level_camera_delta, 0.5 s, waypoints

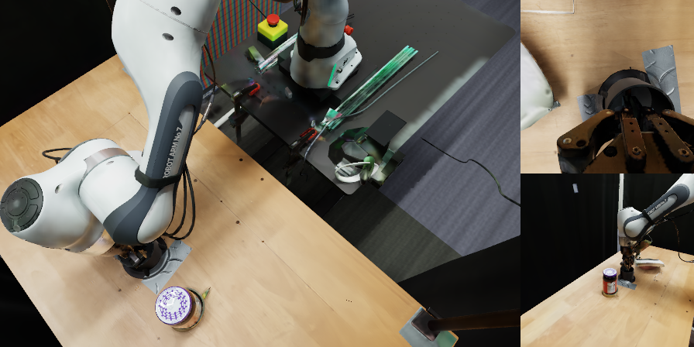R -265 737 188, 11 99 10, 68 0 -73, 7. Camera 785, 1 89 45, 100 -1 0

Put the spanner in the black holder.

R502507489500503501493
